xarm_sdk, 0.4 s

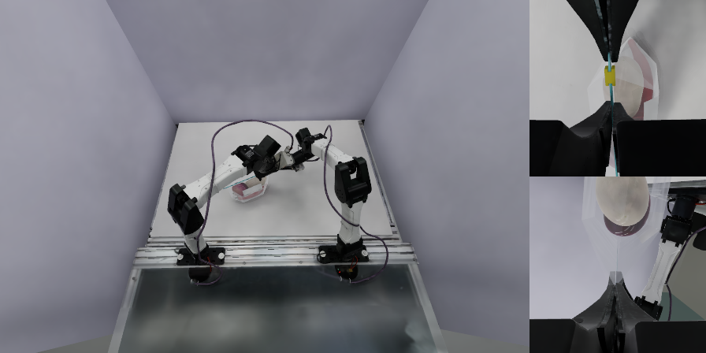R 333 -18 171, -21 83 -52, -89 -39 -26, 2. L 307 30 189, 39 -27 -88, -89 -37 -28, 2. Camera -152 13 951, 50 1 -87, -1 -100 -2
right.set_servo_cartesian([333.5, -17.8, 170.9, -153.7, 54.3, -44.5])
right.set_gripper_position(18)
left.set_servo_cartesian([307.4, 29.8, 188.8, -162.4, -22.5, -74.2])
left.set_gripper_position(22)

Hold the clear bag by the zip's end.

right.set_servo_cartesian([333.5, -17.8, 170.9, -153.7, 54.4, -44.6])
right.set_gripper_position(0)
left.set_servo_cartesian([307.1, 34.1, 186.7, -162.1, -21.5, -74.3])
left.set_gripper_position(143)
